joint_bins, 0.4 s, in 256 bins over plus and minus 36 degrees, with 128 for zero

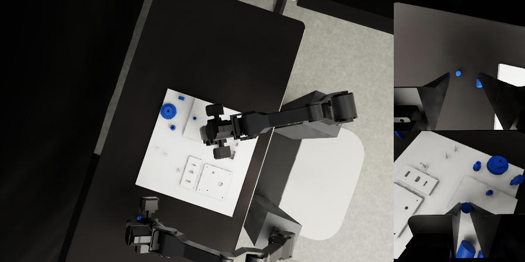R joints 32 109 72 -21 0 0, 394 -6 60, 45 28 -85, 53 -85 0, 13. L joints 13 120 88 -26 0 -3, 504 369 61, 51 12 -85, 28 -96 3, 57. Camera 414 40 1196, 2 -4 -100, -93 -38 0

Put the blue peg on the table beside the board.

125 115 127 117 129 130 0 128 128 128 128 128 128 170
